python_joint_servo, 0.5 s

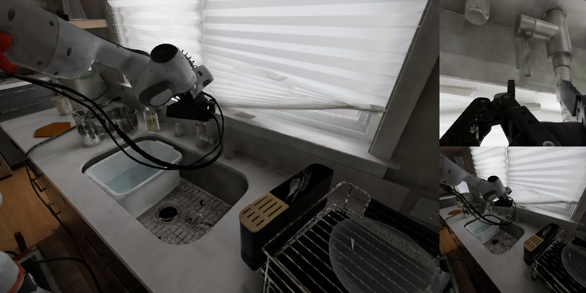R joints -35 10 37 -115 27 161 -45, 727 21 217, 62 23 -75, -36 93 -1, 51. Camera 156 -567 560, 63 57 -52, 66 -75 -2
arm.servo_j([-0.619, 0.171, 0.654, -2.001, 0.474, 2.810, -0.786])
arm.gripper.move(0.051)

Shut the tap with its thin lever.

arm.servo_j([-0.618, 0.192, 0.658, -1.987, 0.474, 2.816, -0.795])
arm.gripper.move(0.050)
